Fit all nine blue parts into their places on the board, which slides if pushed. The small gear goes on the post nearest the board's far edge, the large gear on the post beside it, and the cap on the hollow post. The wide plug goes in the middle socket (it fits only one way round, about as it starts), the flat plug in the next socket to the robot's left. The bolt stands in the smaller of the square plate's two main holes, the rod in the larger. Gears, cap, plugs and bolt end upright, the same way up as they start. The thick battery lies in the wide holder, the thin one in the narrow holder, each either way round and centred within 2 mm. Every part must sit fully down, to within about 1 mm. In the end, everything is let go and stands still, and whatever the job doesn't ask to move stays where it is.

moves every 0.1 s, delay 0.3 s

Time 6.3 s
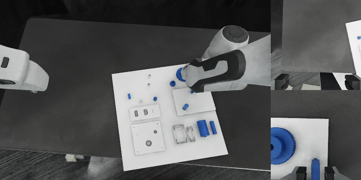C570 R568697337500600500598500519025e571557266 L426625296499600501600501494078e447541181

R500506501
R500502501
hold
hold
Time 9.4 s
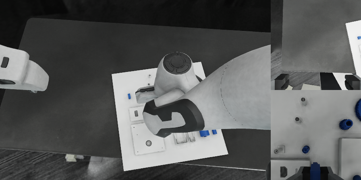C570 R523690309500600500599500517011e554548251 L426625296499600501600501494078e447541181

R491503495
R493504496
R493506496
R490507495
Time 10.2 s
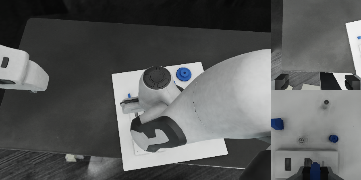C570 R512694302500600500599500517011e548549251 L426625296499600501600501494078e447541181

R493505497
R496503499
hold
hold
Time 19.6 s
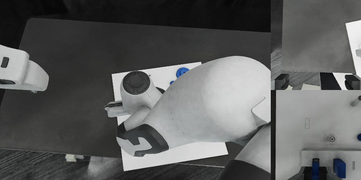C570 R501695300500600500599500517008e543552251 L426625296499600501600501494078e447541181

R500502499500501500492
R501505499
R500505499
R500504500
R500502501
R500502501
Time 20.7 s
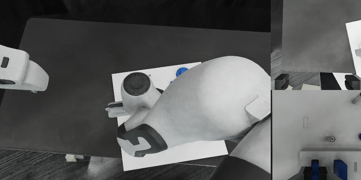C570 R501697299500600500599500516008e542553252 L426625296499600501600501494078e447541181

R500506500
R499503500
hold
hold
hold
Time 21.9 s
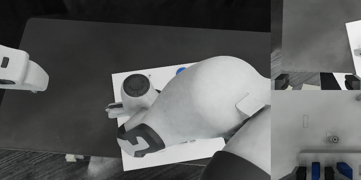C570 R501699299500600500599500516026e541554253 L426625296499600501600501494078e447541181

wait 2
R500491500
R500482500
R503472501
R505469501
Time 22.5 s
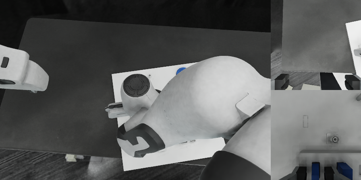C570 R501699299500600500599500516024e542553252 L426625296499600501600501494078e447541181

R515482511
R524495519
R523505519
R519507518
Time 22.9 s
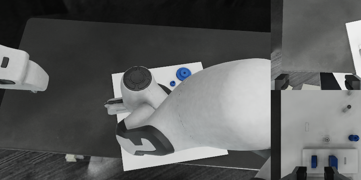C570 R502689301501600500599499516024e546548248 L426625296499600501600501494078e447541181

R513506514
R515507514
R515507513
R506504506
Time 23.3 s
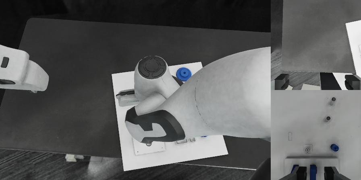C570 R512690308501600500599499516024e550549250 L426625296499600501600501494078e447541181

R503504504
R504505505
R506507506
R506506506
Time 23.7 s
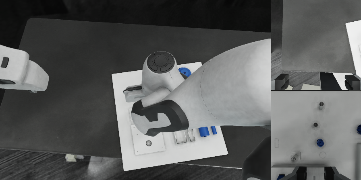C570 R516691312501600500599499516024e551550253 L426625296499600501600501494078e447541181

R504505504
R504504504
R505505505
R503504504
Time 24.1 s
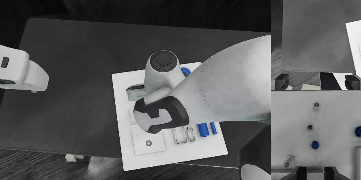C570 R518693314501600500599499516024e551551255 L426625296499600501600501494078e447541181

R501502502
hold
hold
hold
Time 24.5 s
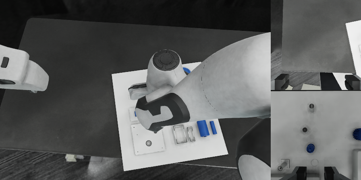C570 R520695315501600500599499516024e551552256 L426625296499600501600501494078e447541181

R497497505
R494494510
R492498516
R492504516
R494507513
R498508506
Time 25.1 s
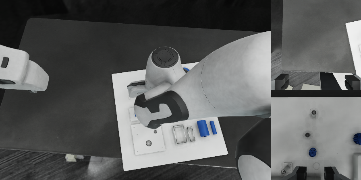C570 R518693319500600500599500516024e551553257 L426625296499600501600501494078e447541181

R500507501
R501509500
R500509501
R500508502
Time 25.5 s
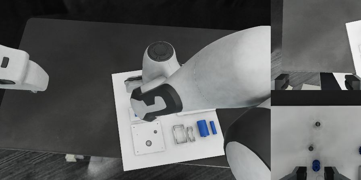C570 R516696322500600500599500516024e550555260 L426625296499600501600501494078e447541181

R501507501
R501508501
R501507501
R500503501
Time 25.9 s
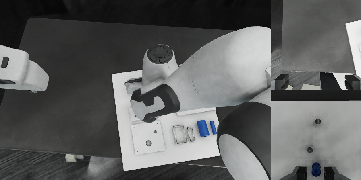C570 R516700322500600500599500516024e549557262 L426625296499600501600501494078e447541181

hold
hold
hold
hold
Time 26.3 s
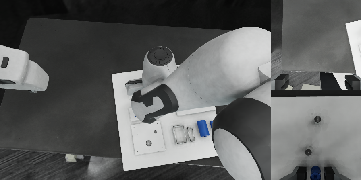C570 R516701322500600500599500516024e548559263 L426625296499600501600501494078e447541181

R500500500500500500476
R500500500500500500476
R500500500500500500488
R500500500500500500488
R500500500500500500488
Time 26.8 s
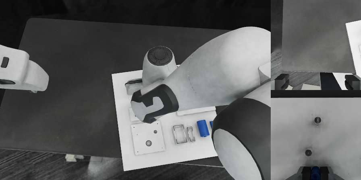C570 R516701322500600500599500516012e548558263 L426625296499600501600501494078e447541181

R498491498
R496482496
R489479489
R485485484
R485493484
R492496491
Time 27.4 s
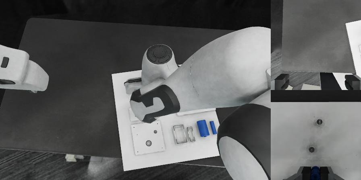C570 R515697321500600500599500516012e549556260 L426625296499600501600501494078e447541181

R494498495
R494502494
R492504492
R493503493
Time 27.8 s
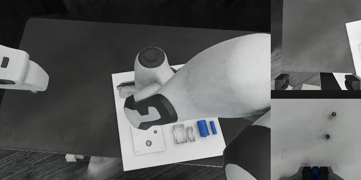C570 R510693316500600500599500516012e547553256 L426625296499600501600501494078e447541181

R495503495
R495503496
R494503495
R495503496
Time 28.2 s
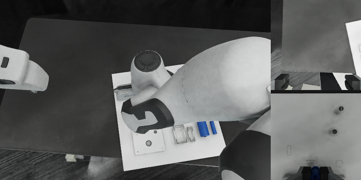C570 R507694313500600500599500516012e546553255 L426625296499600501600501494078e447541181

R497501498
hold
hold
hold
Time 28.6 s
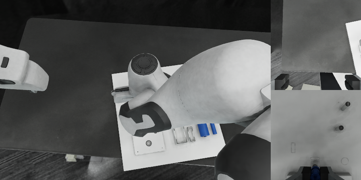C570 R505695312500600500599500516012e545554255 L426625296499600501600501494078e447541181

R500504501
R500507501
R500507501
R500504501
R500501501
R500501500
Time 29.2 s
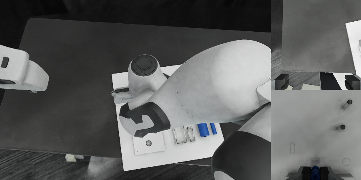C570 R506697312500600500599500516012e545554256 L426625296499600501600501494078e447541181

R500502500
R500503500
R499503501
R500503501
R500503500
R500502500
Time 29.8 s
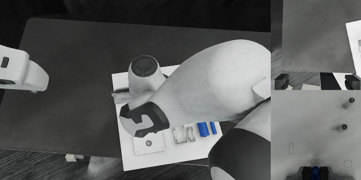C570 R505697312500600500599500516012e544555257 L426625296499600501600501494078e447541181

hold
hold
hold
R500501500500500500534
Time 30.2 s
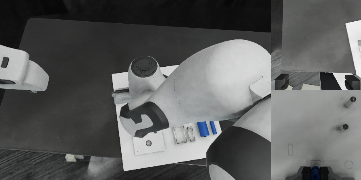C570 R506698312500600500599500516012e544556257 L426625296499600501600501494078e447541181

R500501500500500500534
R500500500500500500531
R499500501500500500510
hold
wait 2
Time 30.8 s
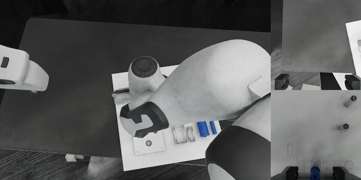C570 R506698312500600500599500516047e544556257 L426625296499600501600501494078e447541181

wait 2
R500490500
R500481500
R501468499
R501463497
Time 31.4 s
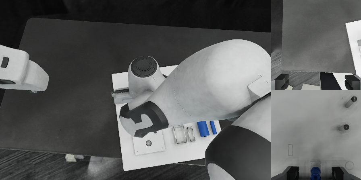C570 R505698312500600500599500516045e545554256 L426625296499600501600501494078e447541181

R512472506
R524483515
R526494517
R525498516
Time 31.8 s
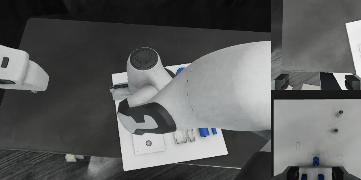C570 R506686313501600500599499516045e548550251 L426625296499600501600501494078e447541181

R522499516
R526501518
R528505520
R525507518
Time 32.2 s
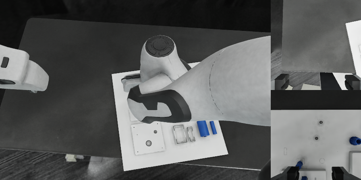C570 R517683320500600500599500516045e553548251 L426625296499600501600501494078e447541181

R523506517
R525507519
R526508519
R524509518
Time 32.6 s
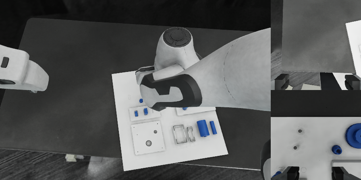C570 R527685326501600500599499516045e556549254 L426625296499600501600501494078e447541181

R524510518
R520509516
R518509514
R515507511
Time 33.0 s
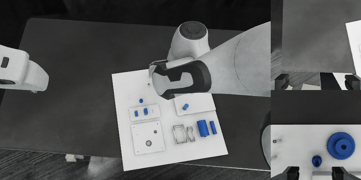C570 R539689334501600500599499516045e560553260 L426625296499600501600501494078e447541181

R507503506
R505504505
R505505504
R507506505
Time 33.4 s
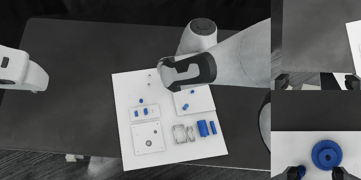C570 R545692339501600500599500516045e562555264 L426625296499600501600501494078e447541181

R507505505
R505504504
R505504504
R505504504
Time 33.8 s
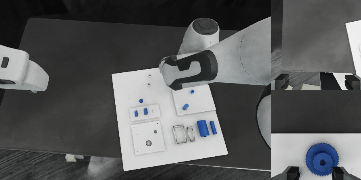C570 R548694340501600500599500516045e562557265 L426625296499600501600501494078e447541181

R505503504
R502502502
hold
hold
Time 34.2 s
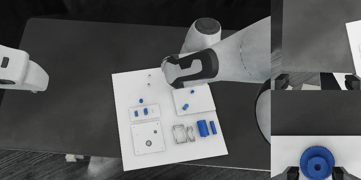C570 R550695342501600500599500516045e563558267 L426625296499600501600501494078e447541181

hold
R500503500
R500506500
R500507500
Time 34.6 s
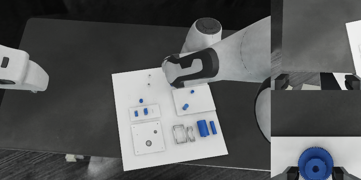C570 R550695342500600500599500516045e563558267 L426625296499600501600501494078e447541181

R500507501
R500506501
R500505501
R500503501
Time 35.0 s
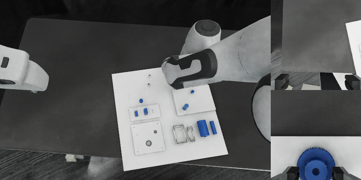C570 R550698342500600500599500516045e563560268 L426625296499600501600501494078e447541181

hold
hold
hold
hold
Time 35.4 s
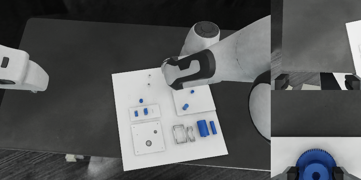C570 R550699342500600500599500516045e563561269 L426625296499600501600501494078e447541181

R501500500500500500460
R501500500500500500460
R500500500500500500468
R500500500500500500468
R500500500500500500468
R500491500
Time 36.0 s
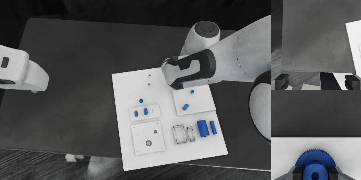C570 R550699342500600500599500516032e563560268 L426625296499600501600501494078e447541181

R500481500
R493472497
R486470493
R475481488
R469489486
R471495487
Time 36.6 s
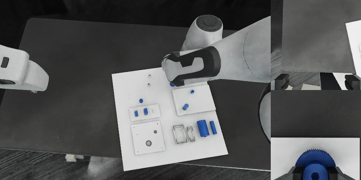C570 R547690342500600500599500516032e562556265 L426625296499600501600501494078e447541181

R472497489
R472499489
R472501488
R472504489
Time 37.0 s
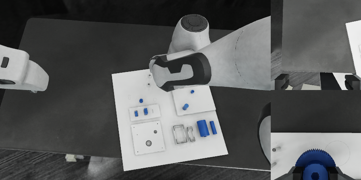C570 R535687337500600500599500516032e558553260 L426625296499600501600501494078e447541181

R477505492
R479506493
R482505494
R491502497
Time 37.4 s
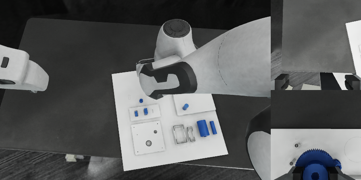C570 R523688333500600499599500516032e554553259 L426625296499600501600501494078e447541181

R494503498
R493504499
R491505498
R491505498
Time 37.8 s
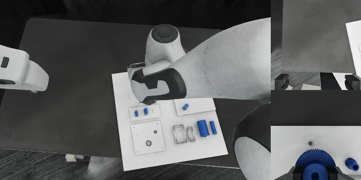C570 R518689331500600499599500516032e552554260 L426625296499600501600501494078e447541181

R494503499
R495503499
R494504498
R495504498
